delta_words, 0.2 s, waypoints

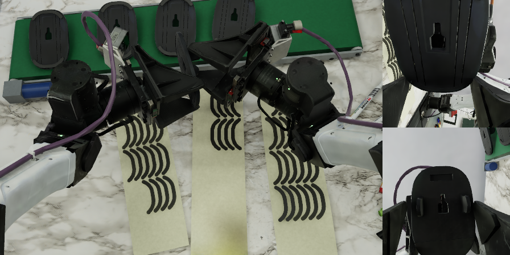R -47 670 399, -78 -6 62, -8 100 0, 87. L -63 674 342, 87 16 47, 19 -98 -2, 79. Camera 852, -9 92 38, 100 9 0

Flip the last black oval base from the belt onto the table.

R right 11 down 2 away 4 tipaway 0 open 1 L left 12 up 3 near 5 tipaway 1 close 19
